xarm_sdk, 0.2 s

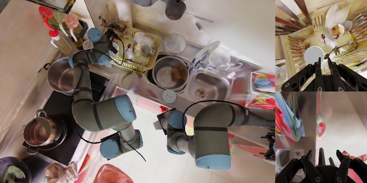R -331 -618 224, 0 4 -100, -76 65 3, 88. L 635 -31 174, 16 -30 -94, -90 -43 -2, 28. Camera 27 32 1171, 24 -10 -97, -38 -92 0
right.set_servo_cartesian([-331.4, -617.8, 224.4, 178.3, 1.7, -130.6])
right.set_gripper_position(850)
left.set_servo_cartesian([634.9, -30.8, 173.8, -179.0, -19.7, -64.7])
left.set_gripper_position(272)

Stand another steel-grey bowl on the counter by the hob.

right.set_servo_cartesian([-331.3, -617.6, 224.5, 178.3, 1.7, -130.6])
left.set_servo_cartesian([637.1, -36.7, 155.5, -180.1, -19.3, -64.7])
left.set_gripper_position(275)
